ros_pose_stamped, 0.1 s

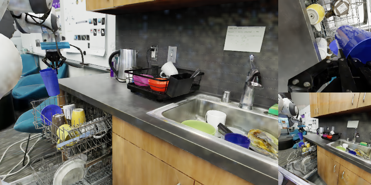R 665 401 109, 8 0 -100, -76 65 -6, 4. Camera -154 -397 304, 91 32 -28, 34 -94 4
pose: {position: {x: 0.6652, y: 0.4005, z: 0.1087}, orientation: {x: -0.418, y: 0.907, z: -0.016, w: 0.038}}
gripper: {position: 0.0042}

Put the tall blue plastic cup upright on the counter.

pose: {position: {x: 0.6736, y: 0.3542, z: 0.1547}, orientation: {x: -0.352, y: 0.936, z: -0.001, w: 0.030}}
gripper: {position: 0.0000}
